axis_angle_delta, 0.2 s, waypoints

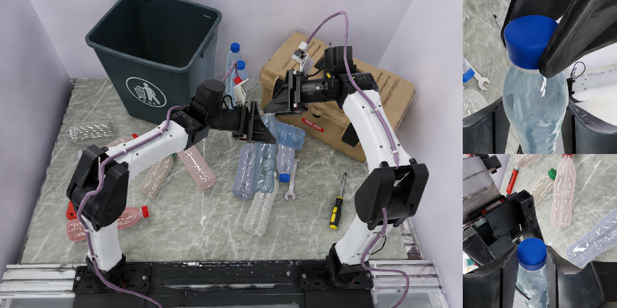R 368 -118 290, 26 86 -44, 41 -51 -76, 29. L 304 -111 246, 5 -97 -25, -53 -24 81, 49. Camera -175 14 957, 52 -3 -85, -2 -100 3

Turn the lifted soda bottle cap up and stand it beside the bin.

right position: 1.0 1.2 3.0; rotation: -0.02 -0.99 0.16 16.1; gripper: 0.0
left position: 2.2 0.9 1.2; rotation: -0.02 -0.99 0.15 16.1; gripper: 0.7
